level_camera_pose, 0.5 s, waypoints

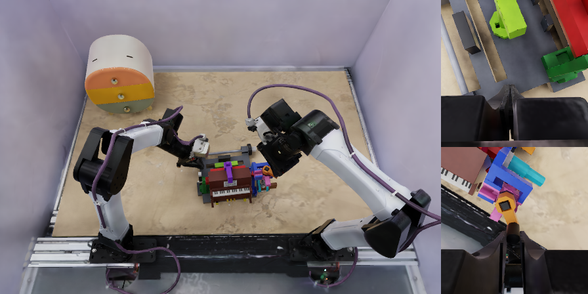R 164 757 348, -18 97 19, 78 2 63, 16. L -62 926 440, 79 58 -19, -22 -3 -98, 0. Camera 966, 0 87 49, 100 0 0
R541689337482597519578502563016 L484732360579558481478497402000

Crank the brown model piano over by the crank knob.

R535689335480597515578506562000 L481738358573565480481492402000
